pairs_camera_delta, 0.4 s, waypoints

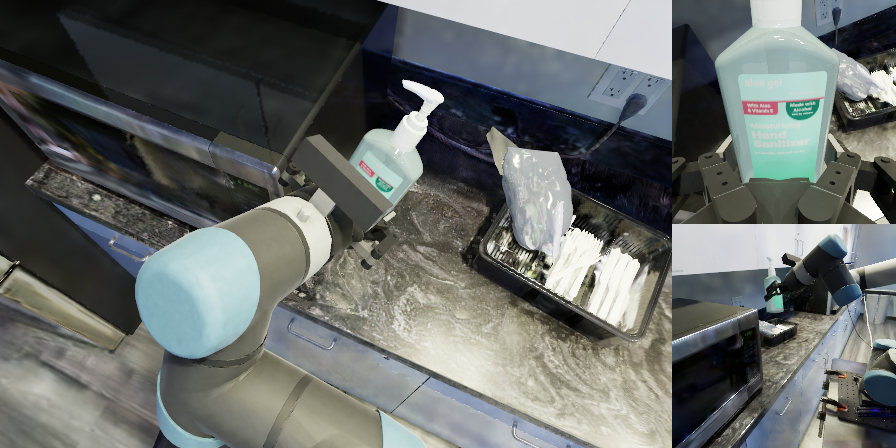R 32 -34 522, 44 -28 85, 70 70 -13, 72. Camera 984, 0 -49 -87

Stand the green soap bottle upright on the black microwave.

position x=-103 y=-147 z=-74 rotation rx=+10.5 ry=+11.8 rz=-24.0 grip=-39
